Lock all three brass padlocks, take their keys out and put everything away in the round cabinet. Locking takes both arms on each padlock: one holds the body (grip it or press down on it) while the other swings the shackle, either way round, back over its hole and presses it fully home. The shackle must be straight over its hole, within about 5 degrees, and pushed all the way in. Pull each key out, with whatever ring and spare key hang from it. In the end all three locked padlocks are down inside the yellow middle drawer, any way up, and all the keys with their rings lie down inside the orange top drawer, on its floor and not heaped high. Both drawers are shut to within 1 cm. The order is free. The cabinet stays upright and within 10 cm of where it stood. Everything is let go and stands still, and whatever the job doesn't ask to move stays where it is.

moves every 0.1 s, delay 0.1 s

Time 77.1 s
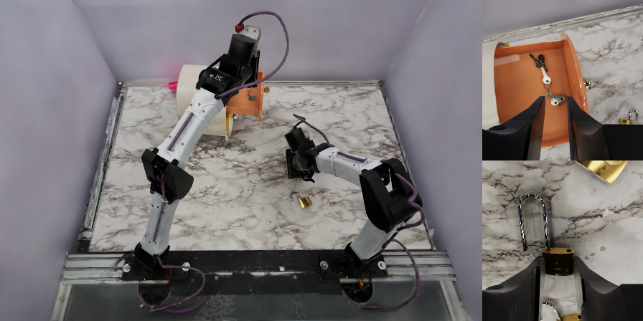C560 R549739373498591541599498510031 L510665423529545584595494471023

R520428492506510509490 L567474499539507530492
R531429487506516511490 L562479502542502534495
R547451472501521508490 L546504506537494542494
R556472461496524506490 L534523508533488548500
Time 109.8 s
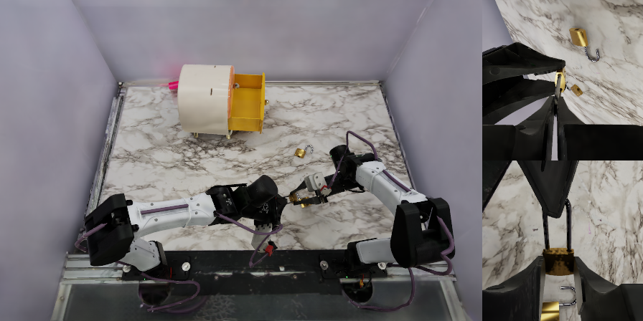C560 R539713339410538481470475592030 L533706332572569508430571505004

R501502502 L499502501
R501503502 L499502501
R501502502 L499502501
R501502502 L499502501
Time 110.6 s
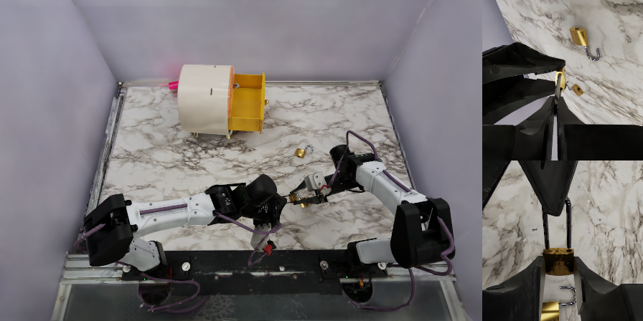C560 R539713339409538481471475592030 L533706332572569508430571506004

R501502500
R501502500
R501502500
R501502500
R501502500
R501502500
R501502500
R501502500
R501502500
R501502500
R501502500 L501502500498498500497
R501502500 L502503501497497499497
R500501500 L504505502497497499497
R500499500500499501490 L507507503497497499497
R497495498499499503490 L508508504497498499497
R494490496498499506490 L509507505498498499497
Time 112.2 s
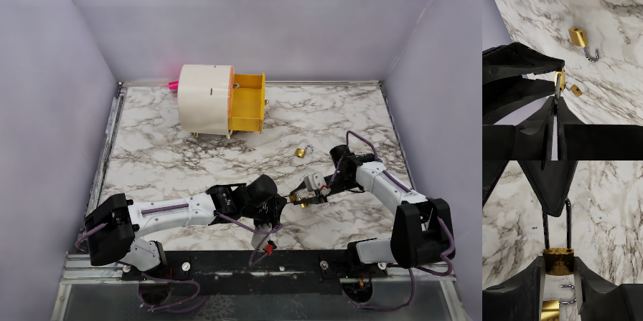C560 R539713339410539482470475592030 L533707332572569508430571505004

R490484494497499510490 L509506505
R488478493496498513490 L508506505
R485473491495498516490 L509505505
R482467489494498519490 L509506505
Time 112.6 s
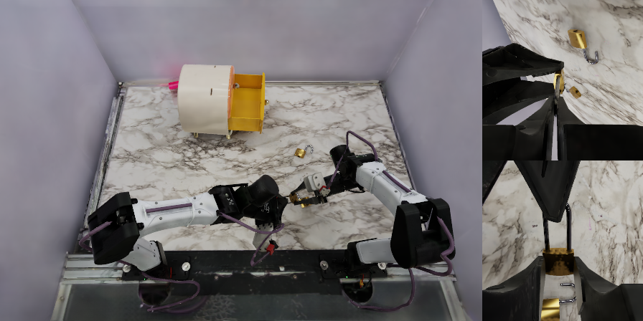C560 R540714339410540482470475592030 L534708333572569508430572504004

R481465488493498520490 L510506505
R480464487493498521490 L510506505
R480464488493498521490 L510506505
R481464488493498521490 L509505505
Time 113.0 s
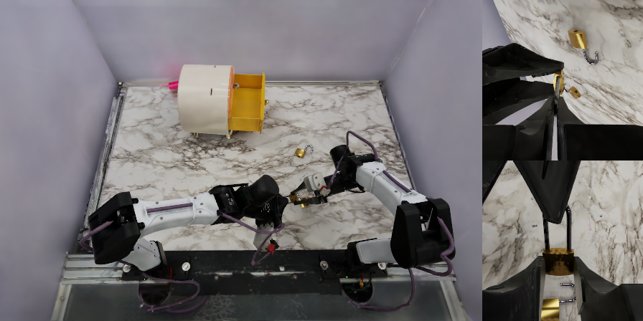C560 R540714339410540482470475592030 L535708333572569508430572503004

R481463488493498521490 L509504505
R481463488493498521490 L509504505
R481463488493498521490 L509504505
R481463488493498521490 L509504505
R481463488493498521490 L509504505
R481463488493498521490 L509504505
R478458486492498524490 L510505506
R476452485491497526490 L511506506
R475450484490497528490 L512507507
R475448484490497529490 L513508507
R480460487492498522490 L509505505
R485472491494498516490 L506501504
R490482495496499510490 L503499502
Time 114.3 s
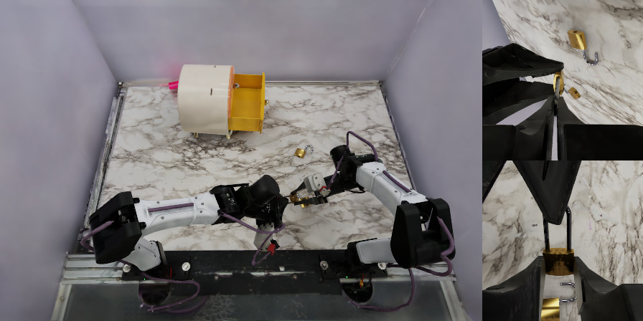C560 R540714339410540482470474592030 L535709333572569508430572503004

R495492498498499504490 L499496500
R497494499499500503490 L497494498
R499497500499500501490 L494492497
R498497500 L494491497
R498497500 L493491496
R499497500 L493491496
R499497500 L494491497
R499497500 L494492497
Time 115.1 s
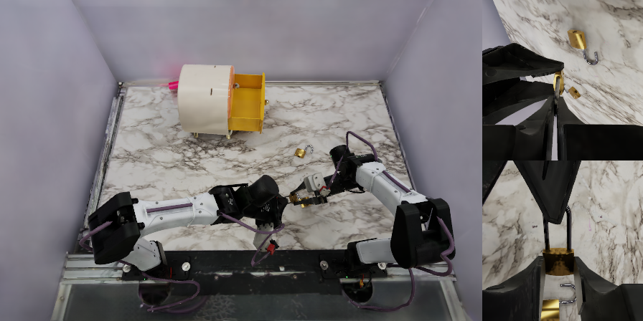C560 R539714339410539482470474592030 L534708333572569508430572503004

R500498500 L495492497
R500498500 L495492497
L495493497
L496494498
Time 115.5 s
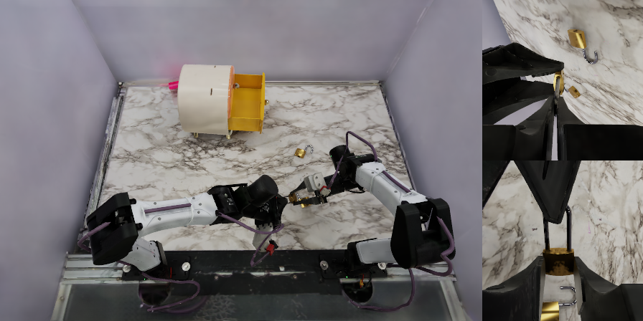C560 R539713339409538481470474592030 L534708332572569508430572503004

R502501501 L497495498
R503502501 L498496498
R503502502 L498497498
R503502501 L498497498
R503502501500500498524 L498497498
R503502501500500498524 L498497499
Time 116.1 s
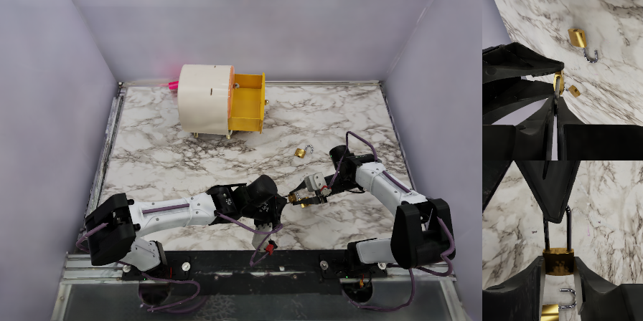C560 R538712339409537481471474592030 L533707332572569508431572503004

R503502501500500498522 L498497499
R501501504 L504495498
R500500506503500500500 L508493497499502496497
R499500507504500500500 L509493497499502496497
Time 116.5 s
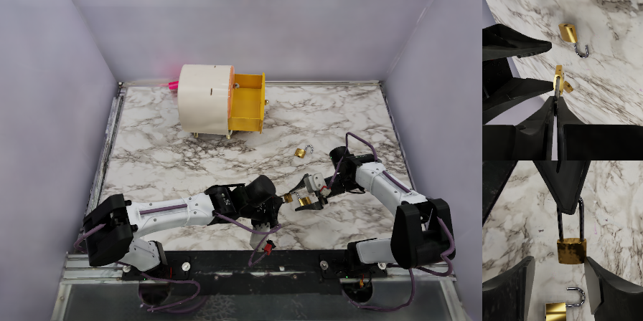C560 R539713337410538480470478593053 L531708333569572510428569501004

R499499507503500501500 L509493497500502496497
R499499507503500501500 L508493497500503496497
R499499506503500501500 L508493497500503496497
R503498505 L506493497500502497497
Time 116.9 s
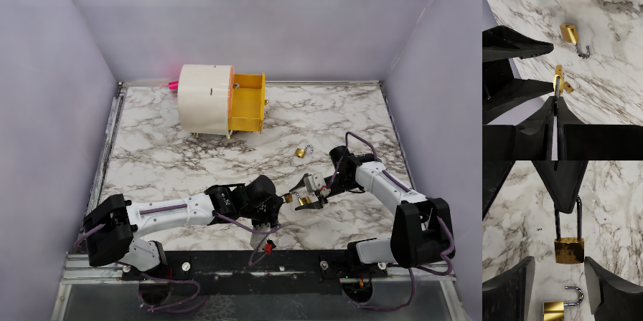C560 R539713338410539480469477592053 L531708333570571510429570501004

R507496505502502500500 L504493497
R515493505501504498500 L496489495
R520491502499506496500 L490484493
R520491498497505495500 L482476494498496499497
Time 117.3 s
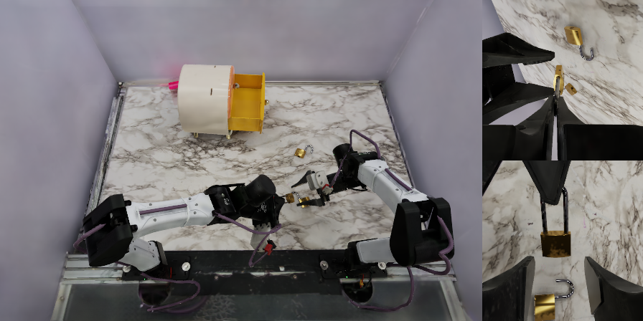C560 R542712341409540485472473592053 L532706332571569509430572501004

R517492495497504495500 L476473495496491500497
R510494492497502497500 L475473507490479500497
R505497491497501498500 L476471519485469499497
R503500486493501496500 L480466533481459496497
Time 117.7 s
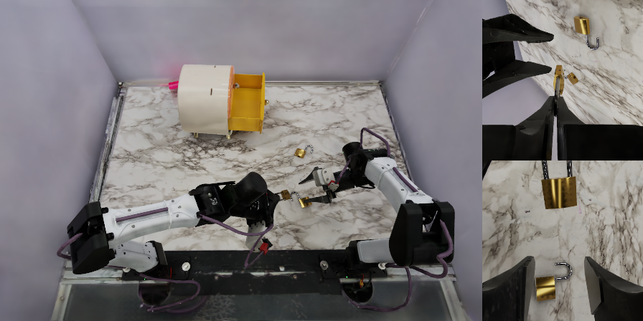C560 R546710343410543489476474594053 L527697332574566512434575492004

R503502483489501493500 L480465542479451494497
R506507473479503485500 L479465550477446491497
R508511465470506479500 L480470555477444490497
R513513457463510471500 L481475559477444488497
